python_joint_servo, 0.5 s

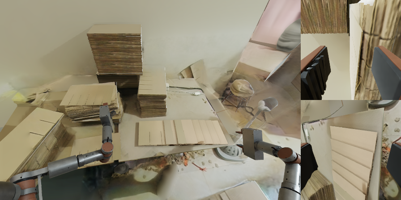R joints -103 91 139 -107 37 65 49, 597 -528 143, 67 3 -74, -74 -3 -67, 68. L joints -102 -87 141 -64 80 72 -22, 749 270 243, 97 25 -7, -6 -2 -100, 40. Torso joints 346. Base. Camera 155 -1 897, 71 0 -70, 0 -100 0
right.servo_j([-1.795, 1.588, 2.430, -1.866, 0.650, 1.139, 0.847])
right.gripper.move(0.068)
left.servo_j([-1.785, -1.519, 2.461, -1.118, 1.396, 1.258, -0.378])
left.gripper.move(0.040)
torso.move(0.346)
base.move(0.000, 0.000, 0.000)

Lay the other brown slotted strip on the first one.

left.servo_j([-1.870, -1.544, 2.464, -0.882, 1.467, 1.234, -0.553])
left.gripper.move(0.027)
